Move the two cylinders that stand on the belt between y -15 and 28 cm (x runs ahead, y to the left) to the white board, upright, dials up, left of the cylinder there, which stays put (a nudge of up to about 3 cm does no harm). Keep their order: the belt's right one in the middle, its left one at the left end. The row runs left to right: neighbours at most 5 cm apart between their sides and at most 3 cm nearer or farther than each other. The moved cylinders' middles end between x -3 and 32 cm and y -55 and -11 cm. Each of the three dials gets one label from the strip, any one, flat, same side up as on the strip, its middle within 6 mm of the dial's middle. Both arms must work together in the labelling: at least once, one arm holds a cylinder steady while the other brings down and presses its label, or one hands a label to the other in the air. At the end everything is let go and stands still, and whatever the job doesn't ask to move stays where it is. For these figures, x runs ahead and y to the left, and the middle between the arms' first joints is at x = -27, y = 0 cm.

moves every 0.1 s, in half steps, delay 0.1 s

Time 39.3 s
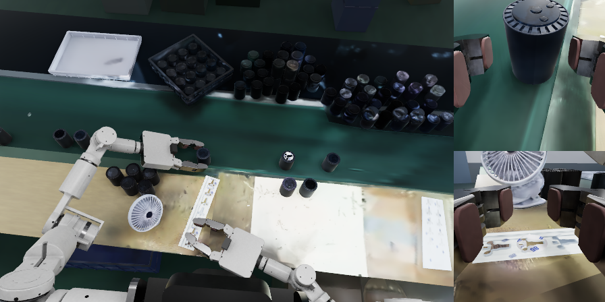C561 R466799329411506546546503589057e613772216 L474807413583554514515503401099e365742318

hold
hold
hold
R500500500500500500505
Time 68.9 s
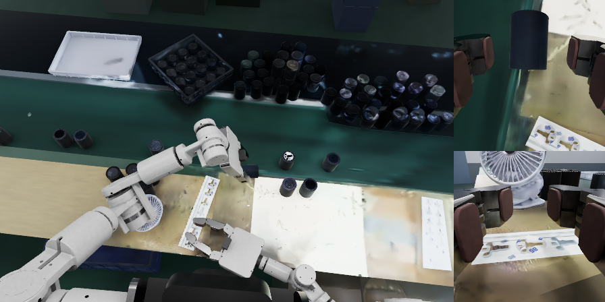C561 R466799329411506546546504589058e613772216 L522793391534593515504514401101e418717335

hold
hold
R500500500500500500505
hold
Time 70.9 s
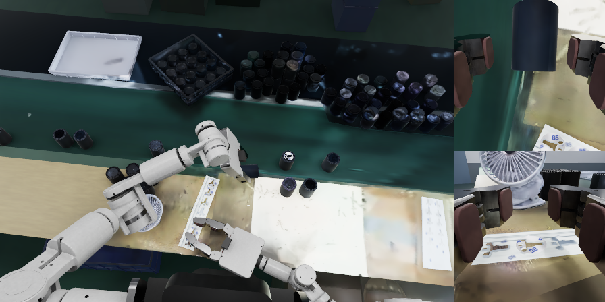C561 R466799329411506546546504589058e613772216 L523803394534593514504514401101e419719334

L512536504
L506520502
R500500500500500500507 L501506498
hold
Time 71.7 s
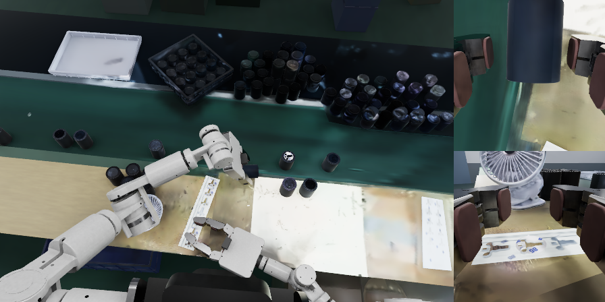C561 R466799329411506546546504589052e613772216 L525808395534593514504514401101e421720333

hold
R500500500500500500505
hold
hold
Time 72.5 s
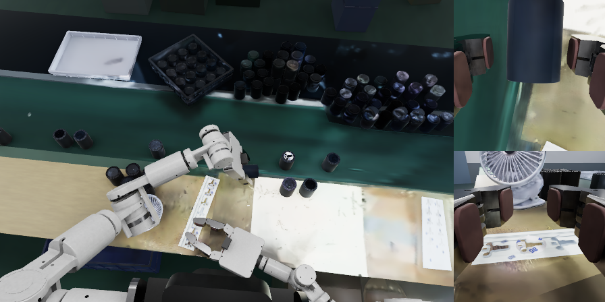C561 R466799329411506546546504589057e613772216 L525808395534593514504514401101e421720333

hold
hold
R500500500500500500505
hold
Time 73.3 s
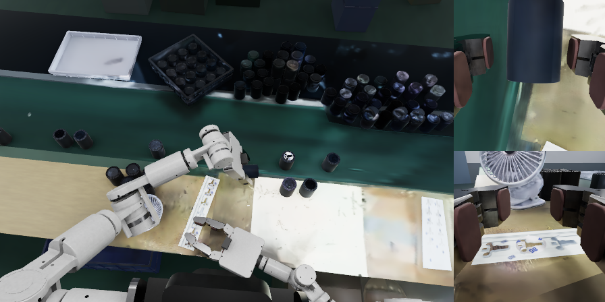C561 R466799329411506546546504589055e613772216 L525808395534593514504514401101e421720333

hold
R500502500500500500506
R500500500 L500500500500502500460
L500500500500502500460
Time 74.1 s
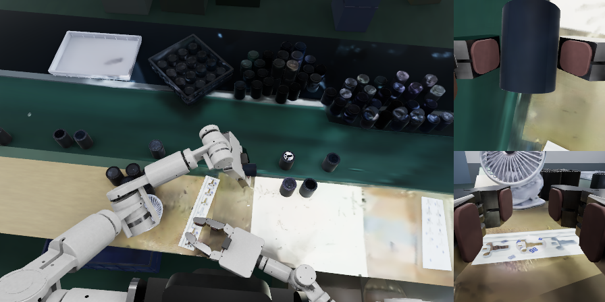C561 R466799329411506546546504589053e613772216 L524808395534593514503514401037e421720333

R500500500500500500505 L500500500500500500475
L500500500500500500475
hold
R500500500500500500507
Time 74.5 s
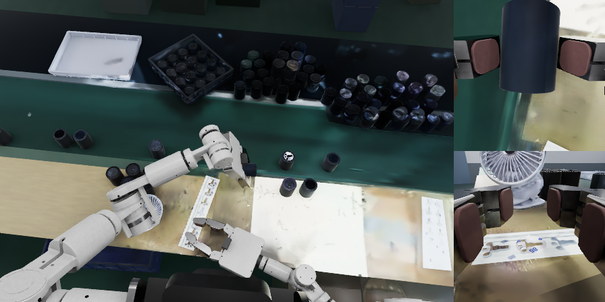C561 R466799329411506546546504589057e613772216 L524808395534593514503514401037e421720333

hold
hold
R500500500500500500506
hold
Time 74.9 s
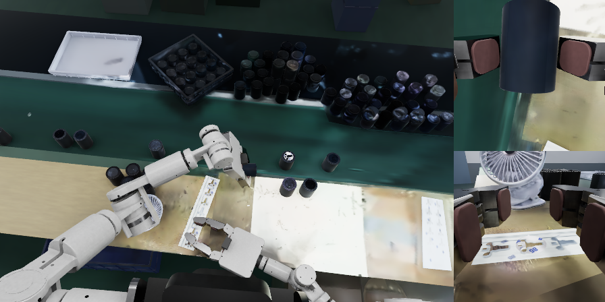C561 R466799329411506546546504589057e613772216 L524808395534593514503514401037e421720333

hold
hold
hold
hold
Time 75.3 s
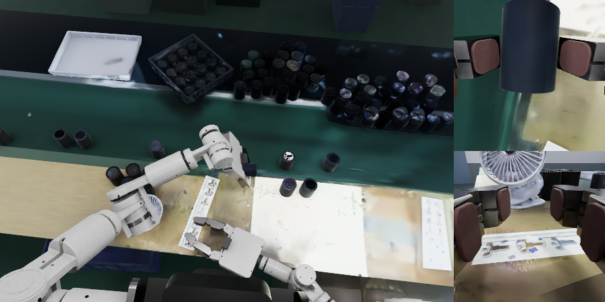C561 R466799329411506546546504589054e613772216 L524808395534593514503514401037e421720333

hold
R500500500500500500506
hold
hold
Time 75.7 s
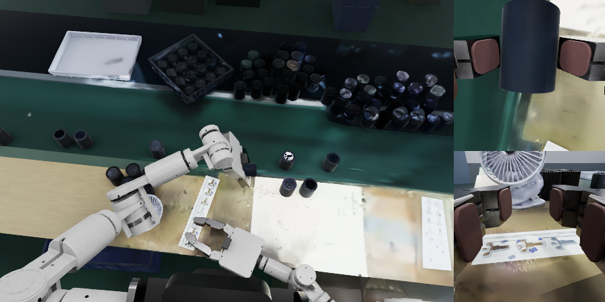C561 R466799329411506546546504589050e613772216 L524808395534593514503514401037e421720333

R499500502500500500507
hold
hold
R500500500500500500505
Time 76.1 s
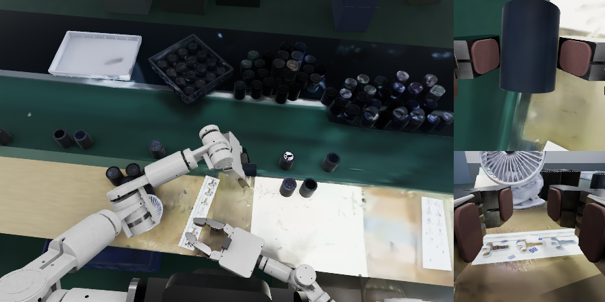C561 R466799329411506546546504589056e613772216 L524808395534593514503514401037e421720333

hold
hold
hold
hold
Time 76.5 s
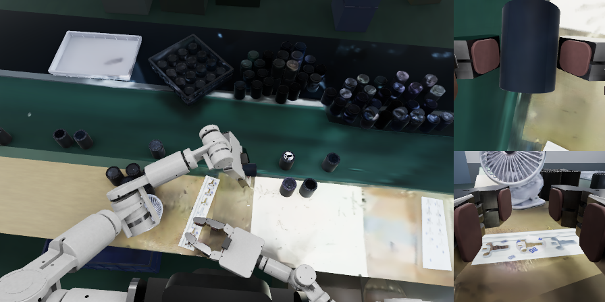C561 R466799329411506546546504589058e613772216 L524808395534593514503514401037e421720333

hold
hold
R500500500500500500505
hold
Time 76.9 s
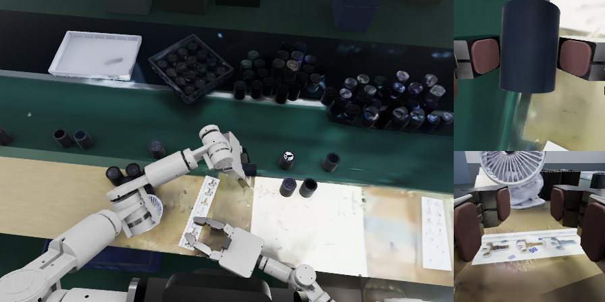C561 R466799329411506546546504589056e613772216 L524808395534593514503514401037e421720333

hold
R500500500500500500506
hold
hold
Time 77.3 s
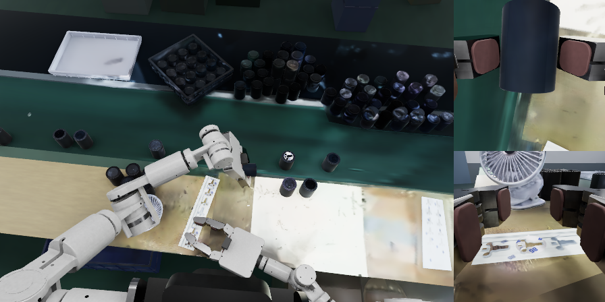C561 R466799329411506546546504589053e613772216 L524808395534593514503514401037e421720333

hold
R500500500500500500505
hold
hold
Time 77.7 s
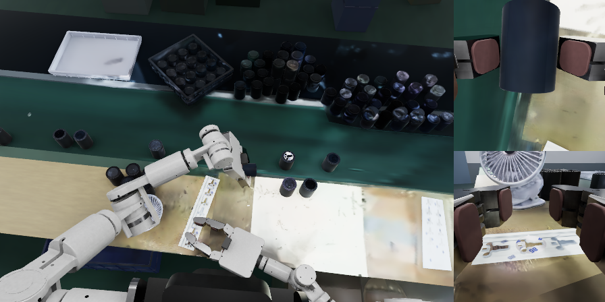C561 R466799329411506546546504589051e613772216 L525808395534593514503514401037e421720333

R500500500500500500507
hold
hold
R500500500500500500505
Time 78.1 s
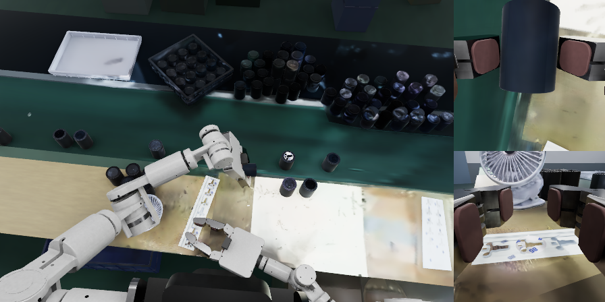C561 R466799329411506546546504589056e613772216 L525808395534593514503514401037e421720333

hold
hold
hold
R500500500500500500505
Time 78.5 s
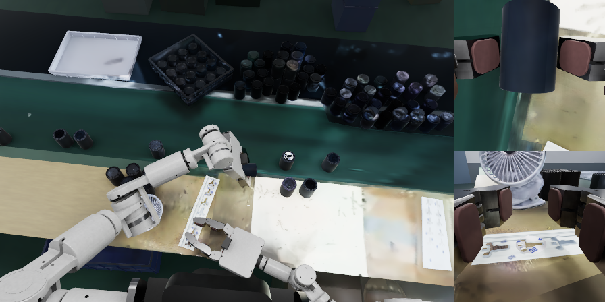C561 R466799329411506546546504589058e613772216 L525808395534593514503514401037e421720333

hold
hold
R500500500500500500507
hold
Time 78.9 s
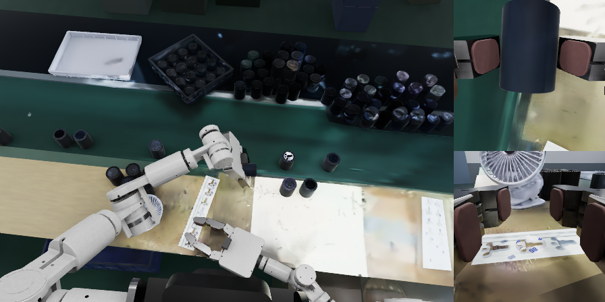C561 R466799329411506546546504589056e613772216 L525808395534593514503514401037e421720333

hold
R500500500500500500505
hold
hold
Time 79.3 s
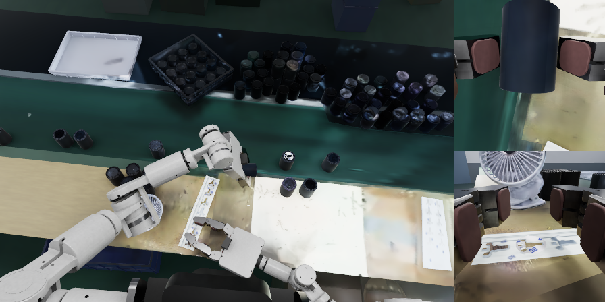C561 R466799329411506546546504589053e613772216 L525808395534593514503514401037e421720333

hold
R500500500500500500506
hold
hold
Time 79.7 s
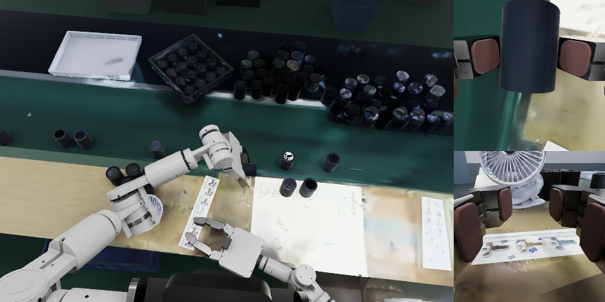C561 R466799329411506546546504589050e613772216 L525808395534593514503514401037e421720333

R500500500500500500508
hold
hold
hold
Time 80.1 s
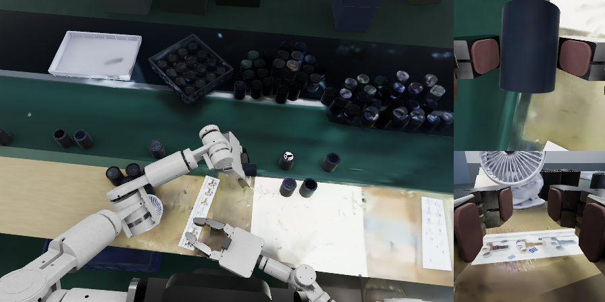C561 R466799329411506546546504589055e613772216 L525808395534593514503514401037e421720333

hold
hold
hold
R500500500500500500505
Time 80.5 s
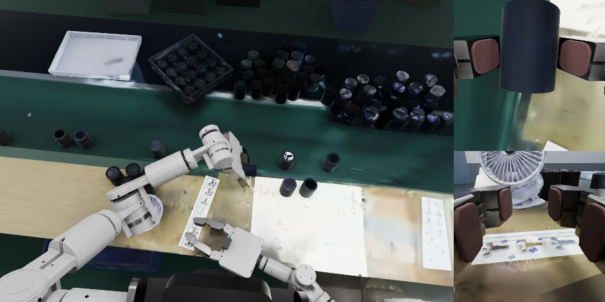C561 R466799329411506546546504589058e613772216 L525808395534593514503514401037e421720333

hold
hold
R500500500500500500507
hold
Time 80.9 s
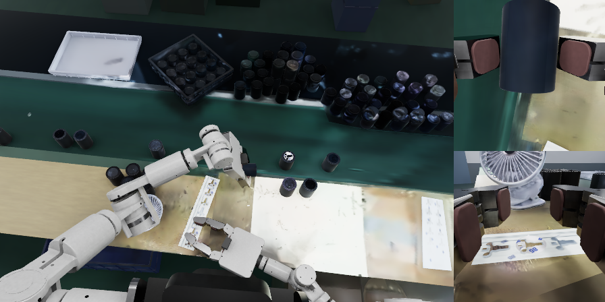C561 R466799329411506546546504589055e613772216 L525808395534593514503514401037e421720333

hold
R500500500500500500506
hold
hold
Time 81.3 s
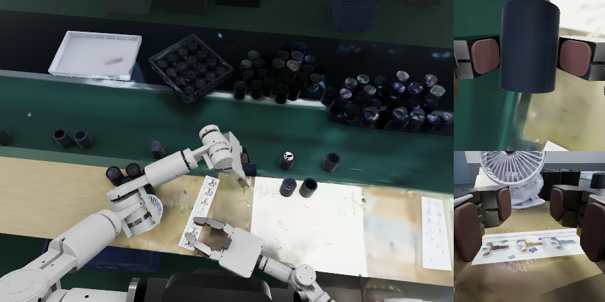C561 R466799329411506546546504589051e613772216 L525808395534593514503514401037e421720333

hold
hold
hold
hold
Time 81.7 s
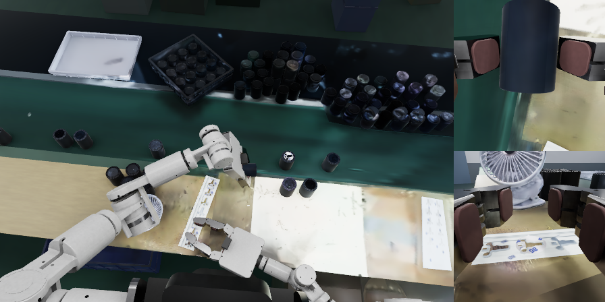C561 R466799329411506546546504589052e613772216 L525808395534593514503514401037e421720333

R502500501500500500506
hold
hold
R500500500500500500505 L496476495500492500490
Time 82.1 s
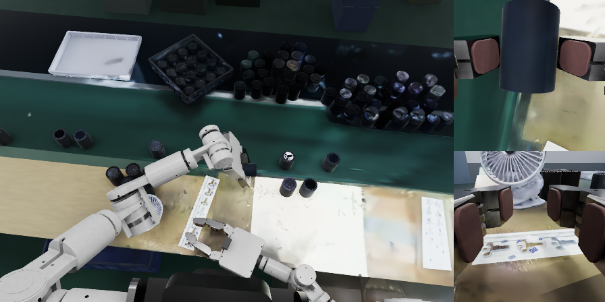C561 R466799329411506546546504589056e613772216 L525808395534593514503514401037e421720333

L492452490500486500490
L488464475500464500490
L480486462500442500490
R500500500500500500505 L478500448500436500490
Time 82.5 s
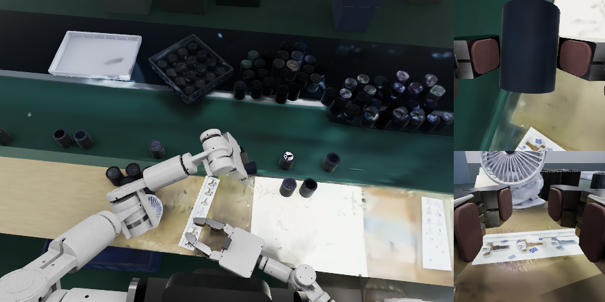C561 R466799329411506546546504589057e613772216 L522801389528593523531513406037e422724330

L478498448501436498490
L482498446501436498490e549546446
R500500500500500500506 L480498448500436500490e563534444
L483500444497438491490
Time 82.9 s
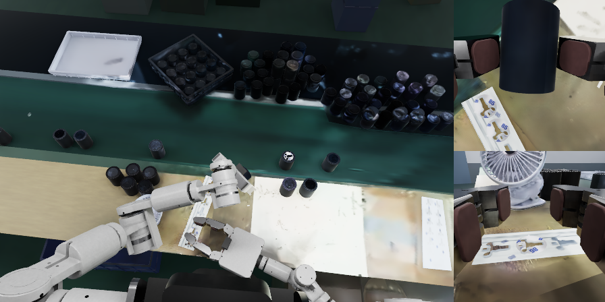C561 R466799329411506546546504589054e613772216 L515800380514593534573514433037e427735321

L482502449495438482490
R500500500500500500507 L478510451493438478490
L478510451493438475490
L478510451493440475490
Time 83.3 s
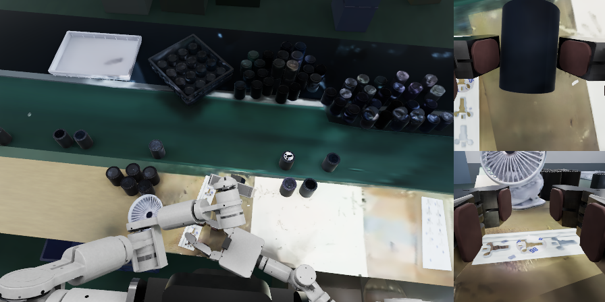C561 R466799329411506546546504589051e613772216 L510801370511592537597498475037e432744310

R500500500500500500505 L477510452493440475490
L480512459495446479490
L483514464495454482490
L492530477497476491490
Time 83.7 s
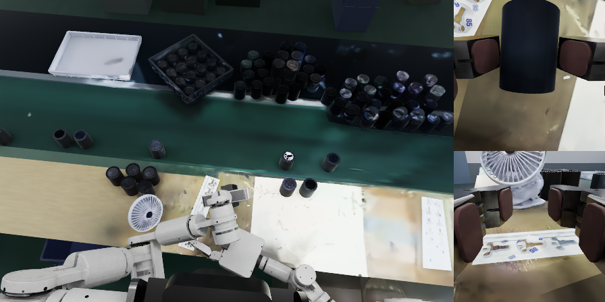C561 R466799329411506546546504589052e613772216 L506803362510592538597482517037e431751301

R500500500500500500506 L498546489499494497490
L497530498
L494510498
R500500500500500500507
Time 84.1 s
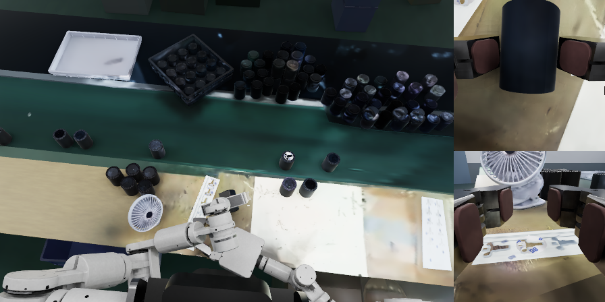C561 R466799329411506546546504589058e613772216 L506809360511592537596481519037e430755298

hold
hold
R500500500500500500506
hold
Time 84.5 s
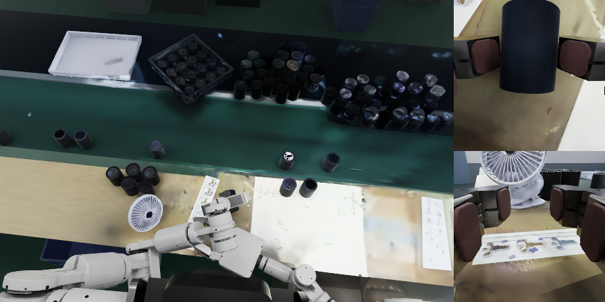C561 R466799329411506546546504589057e613772216 L506809360511592537596481519037e430755298

hold
hold
hold
hold
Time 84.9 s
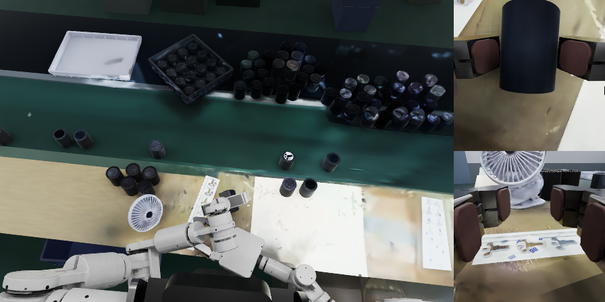C561 R466799329411506546546504589054e613772216 L506809360511592537596481519037e430755298

hold
R500500500500500500506
hold
hold
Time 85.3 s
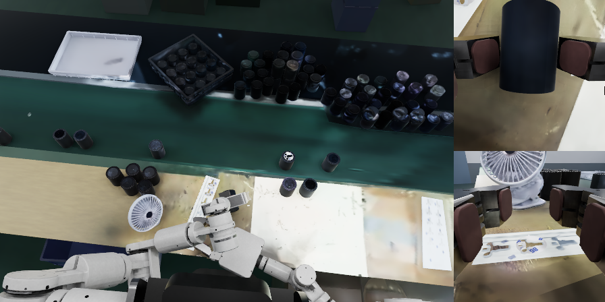C561 R466799329411506546546504589050e613772216 L506809360511592537596481519037e430755298

R500500500500500500507
hold
hold
R498500499500500500505
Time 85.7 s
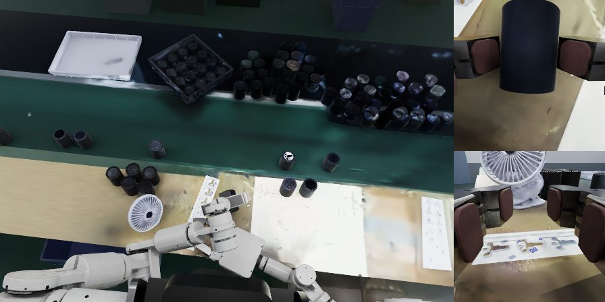C561 R466799329411506546546504589057e613772216 L506809360511592537596481519037e430755298

hold
hold
hold
hold
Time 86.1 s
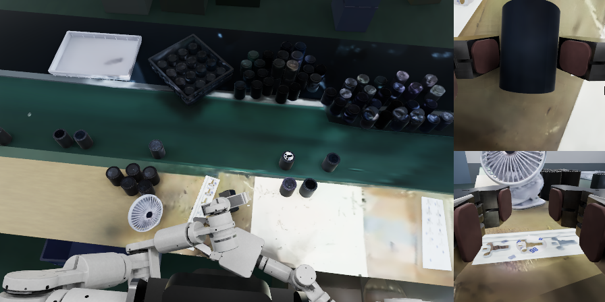C561 R466799329411506546546504589057e613772216 L506809360511592537596481519037e430755298

hold
hold
R500500500500500500507
hold
